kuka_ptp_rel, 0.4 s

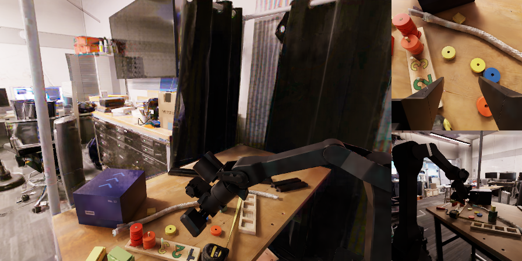R joints 6 97 71 -27 4 5, 439 35 70, 60 0 -80, 0 -100 0, 53. Camera 158 447 480, 54 -80 -25, -83 -56 -1

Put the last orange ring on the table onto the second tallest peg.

PTP_REL {A1 -8.85, A2 -4.88, A3 -11.97, A4 6.81, A5 -8.93, A6 -12.93}
GRIP(53.1)
